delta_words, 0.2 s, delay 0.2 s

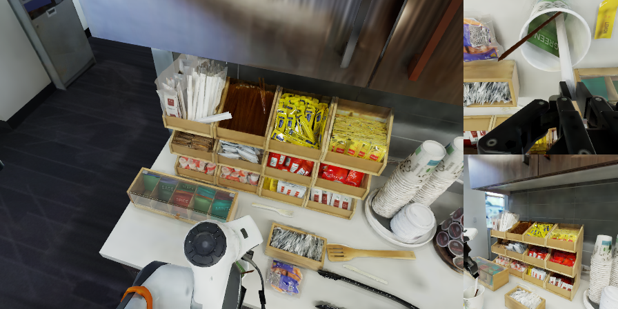R 5 770 313, 12 93 35, -94 0 34, 15. Camera 947, 1 77 64, 100 -1 0

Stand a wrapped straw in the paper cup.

R left 3 up 26 near 10 tipaway 0 open 10
